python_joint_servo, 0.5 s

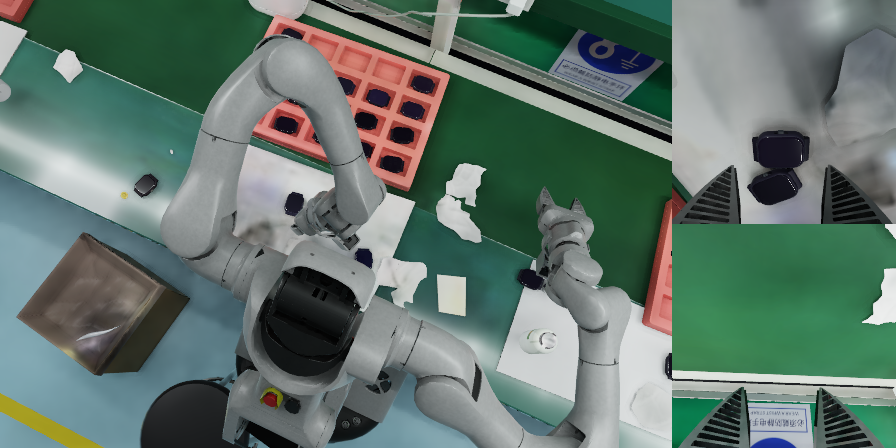R joints -92 -61 52 -138 -71 58 41, 456 -367 173, 71 3 -71, -5 100 0, 61. L joints -68 3 125 -139 -129 62 33, 212 150 62, 11 32 -94, -95 33 0, 76. Camera -70 -63 1392, 21 10 -97, 41 -91 -1
right.servo_j([-1.614, -1.064, 0.900, -2.410, -1.245, 1.017, 0.722])
right.gripper.move(0.061)
left.servo_j([-1.191, 0.056, 2.180, -2.430, -2.251, 1.078, 0.570])
left.gripper.move(0.076)

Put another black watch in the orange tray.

right.gripper.move(0.062)
left.servo_j([-1.152, 0.031, 2.222, -2.413, -2.226, 1.052, 0.593])
left.gripper.move(0.078)
